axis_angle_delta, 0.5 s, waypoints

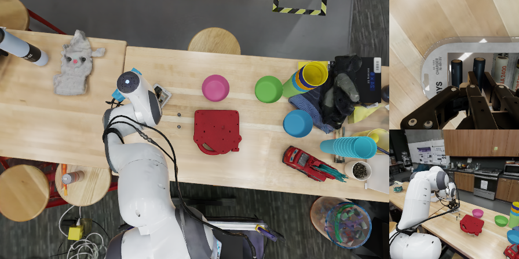R 627 203 20, 0 -1 -100, 78 -63 0, 15. Camera 449 -3 963, 6 3 -100, -1 -100 -3

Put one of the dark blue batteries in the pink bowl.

position: 0.1 0.1 -0.6; rotation: 0.86 -0.51 0.02 0.3; gripper: 1.6
